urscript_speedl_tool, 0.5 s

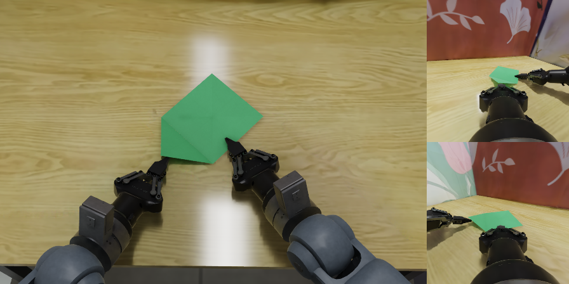R 27 919 435, -47 40 79, 86 -1 51, 0. L -85 906 391, 42 41 81, 90 -6 -43, 0. Camera 927, 0 90 43, 100 0 0

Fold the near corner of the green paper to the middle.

speedl(in_tool([0.000, 0.000, 0.000, 0.00, 0.00, 0.00]), a=5) # right
rq_move(255) # right
speedl(in_tool([0.083, 0.032, 0.094, 0.04, 0.01, 0.08]), a=5) # left
rq_move(255) # left
